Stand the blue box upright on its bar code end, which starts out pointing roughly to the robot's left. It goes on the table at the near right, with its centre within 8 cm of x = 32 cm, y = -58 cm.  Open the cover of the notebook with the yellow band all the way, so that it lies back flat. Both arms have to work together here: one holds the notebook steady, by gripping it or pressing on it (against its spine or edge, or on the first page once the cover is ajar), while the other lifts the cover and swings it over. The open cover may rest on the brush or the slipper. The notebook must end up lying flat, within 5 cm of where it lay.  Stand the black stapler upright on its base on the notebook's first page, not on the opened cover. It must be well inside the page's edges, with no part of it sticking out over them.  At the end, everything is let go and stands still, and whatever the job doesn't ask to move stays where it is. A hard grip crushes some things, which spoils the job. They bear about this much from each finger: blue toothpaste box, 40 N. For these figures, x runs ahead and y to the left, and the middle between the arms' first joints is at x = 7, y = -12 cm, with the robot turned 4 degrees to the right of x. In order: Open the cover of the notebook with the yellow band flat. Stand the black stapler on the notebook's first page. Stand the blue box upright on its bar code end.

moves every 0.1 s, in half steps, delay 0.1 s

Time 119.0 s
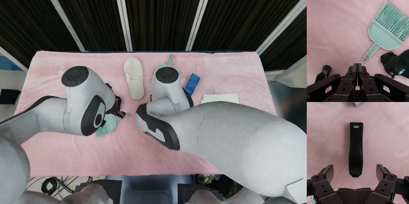C568 R509691312499600497557498418070e543552231 L461673306513599502417510555001e426549207

R500506506507502499500 L473488476496506499499e459508473
R500506503 L476490476496506499499e456508476
R501506501 L479490476496504499499
R500504500 L482490476496502499499
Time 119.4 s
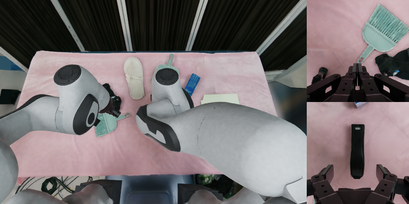C568 R509691313500600500556500417070e543552231 L456672306513599502418509556001e423549207

L483488475
L489490475496502499499e457510478
L493490473494502497499e459510479
L498492473494502497499
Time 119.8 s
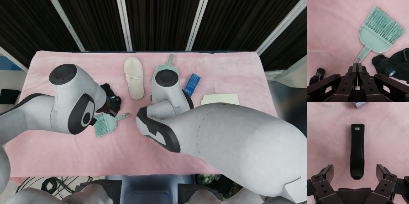C568 R509691313500600500556500417070e543552232 L454672307513599503418509557001e420549207

L501492473494502497499
L501492473
L501492473
L500492477
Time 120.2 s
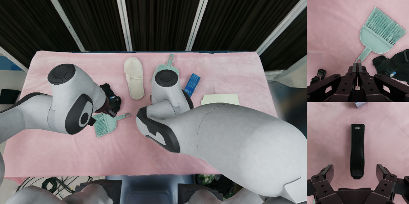C568 R509691313500600500556500417070e543552231 L454672306513599501418510557001e418550206

L501494484
L500496492
hold
hold
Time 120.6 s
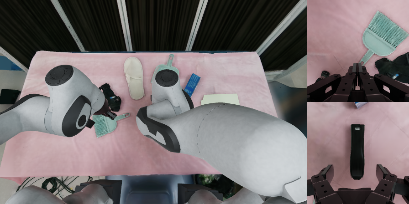C568 R509691313500600500556500417070e543552232 L454671303514599500419512557001e416551204

hold
L500502503
L500502503
L500502503
L500502503
L500502503
L500502503
L500502503
L500502503
L500502503
L499502504
L499500504
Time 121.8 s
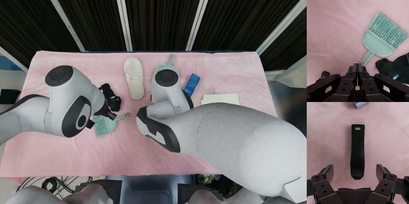C568 R509691313500600500556501417070e543552232 L454671303514599500419512557001e416551204

L500500506
L500498506
L500498506
R506504503 L500498506
R513510507
R518518510499502499495
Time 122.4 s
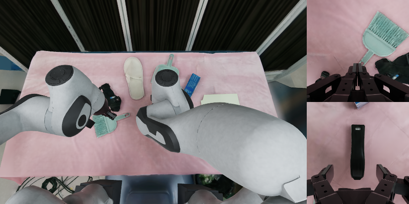C568 R509692313500600500556500417070e543552232 L454671303514599500419512557001e416550204

R520526511500502500495
R517540511500502500494
R513552510
R509562508
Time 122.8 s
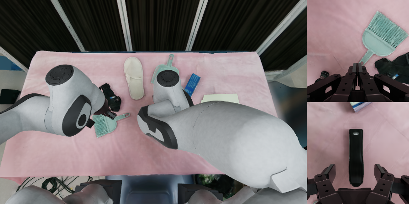C568 R512695314501600500555499416063e541554234 L454671303514599500419511557001e416550204

R504570507
R500562506500498503494
R497550506500498503494
R497530506
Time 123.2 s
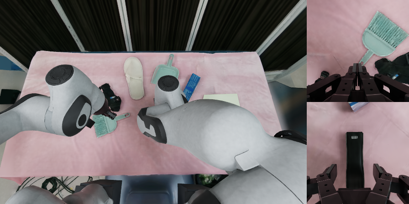C568 R513704314501600500554499416058e535557239 L454671303514599500419511557001e416550204

R496514507
R496504507501498504460
R496500504501498504460
R497500503501498504463
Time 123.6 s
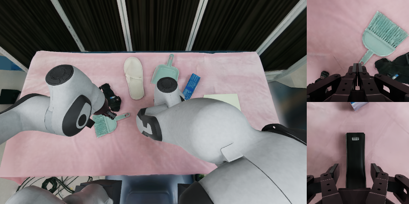C568 R513707315502600500555498416047e533558241 L454671303514599500419511557001e416550204

R496500501501498504472
R499500501501500504481
R500500500500500503488
R499500499501500501488
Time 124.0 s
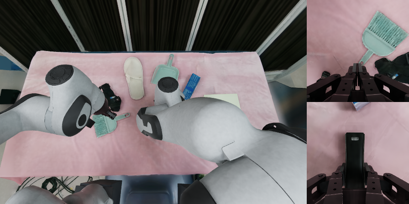C568 R512706315501600500555500416027e533558241 L454671303514599500419511557001e416550204

R500500497500500500488
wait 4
R501478496
R501454496
R501430496
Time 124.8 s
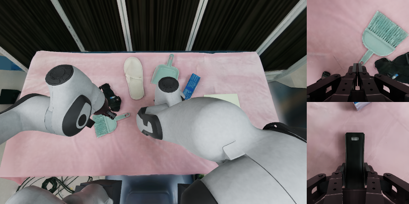C568 R512706316500600500555500417027e534558241 L454671303514599500419511557001e416550204

R503412494
R520408486
R537416477497508500490
R565436466497512500490
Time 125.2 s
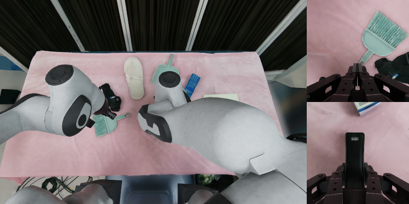C568 R513697317500600502556501417027e539555237 L454671303514599500419511557001e416550204

R583456459497516500490
R586470456496516499490
R592478456496518499490
R593482457497518500490
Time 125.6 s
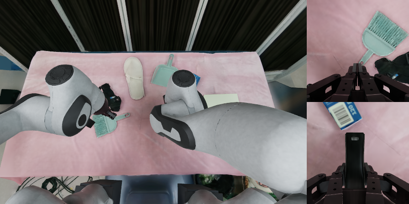C568 R524692314500600501552501415027e548551231 L454671303514599500419511557001e416550204

R596482457497518500490
R572484464497514500490
R572484467499514501490
R575484467499514501490
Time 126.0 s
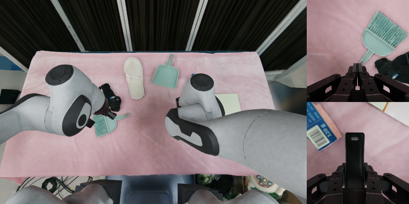C568 R537692309500600500546500411027e555550226 L454671303514599500419511557001e416550204

R586486464500516500490
R569486470500514500490
R572486467500514500490
R573486469500514500490
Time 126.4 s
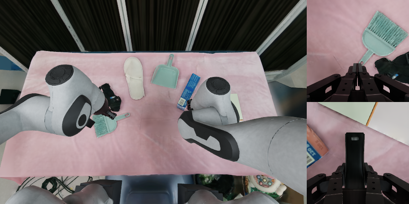C568 R548692306500600500541500409027e560549222 L454671303514599500419511557001e416550204

R585488466500516500490
R569488470500514500490
R572488470499514501490
R573490469499514501490
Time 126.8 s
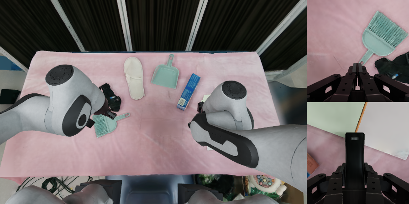C568 R559691303501600500535500407027e565549218 L454671303514599500419511557001e416550204

R585490466499514501490
R571490469499510501490
R573490469499510501490
R576490466499510501490
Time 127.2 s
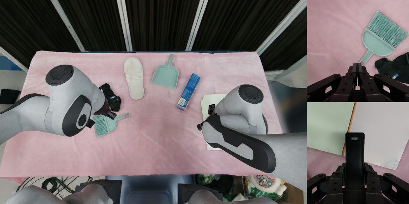C568 R571691300500600501529501404027e568549214 L454671303514599500419511557001e416550204

R586490464497510500490
R571492469497508500490
R572496467497508500490
R576500466497510500490
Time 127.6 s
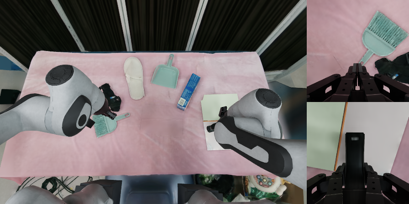C568 R582691296500600501523501403027e570549211 L454671303514599500419511557001e416550204

R565502469497508500490
R558514473497506500490
R547524479
R531540486
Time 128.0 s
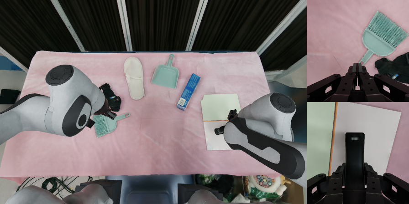C568 R591692293500600501519501402027e571549211 L454671303514599500419511557001e416550204

R520552491
R510546496
R506544497
R506540500
